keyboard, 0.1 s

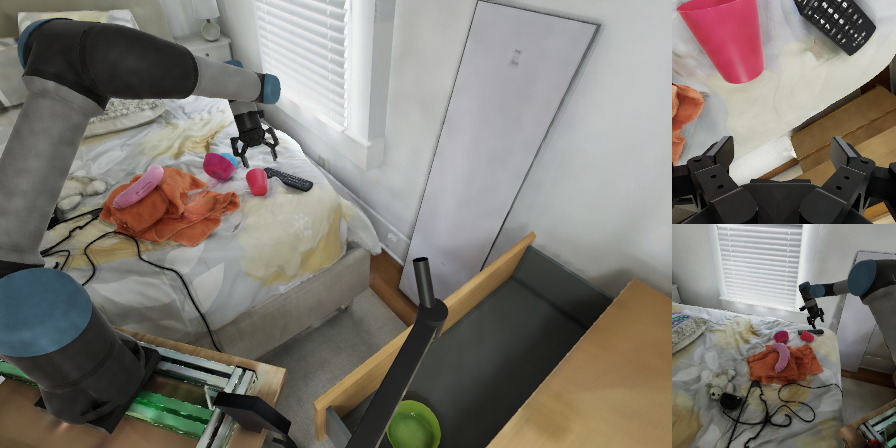R -240 613 979, 25 88 -40, 97 -23 10, 85. Camera 752, 0 67 74, 100 0 0

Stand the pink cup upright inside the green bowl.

> a8 f10 w12
